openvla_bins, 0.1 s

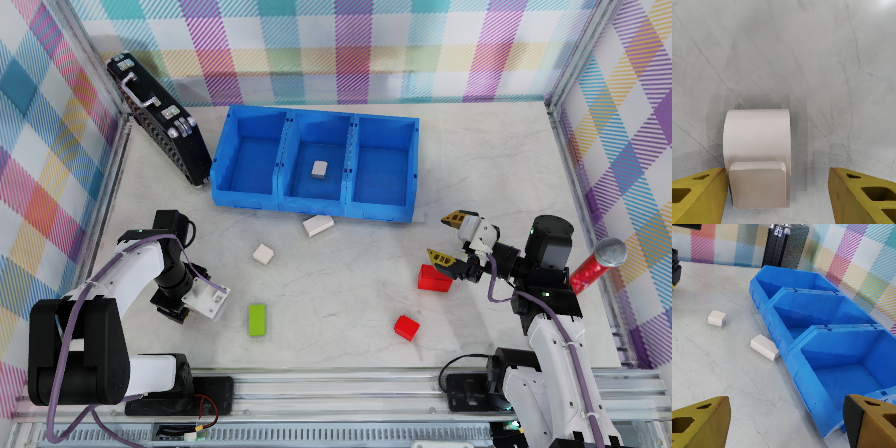R 186 24 838, -82 -34 46, 46 -87 17, 59. L -300 162 975, 2 52 85, -40 79 -47, 52. Camera 950, -2 -50 -87

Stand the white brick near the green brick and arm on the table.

128 128 128 128 128 128 158 128 129 130 129 129 128 142
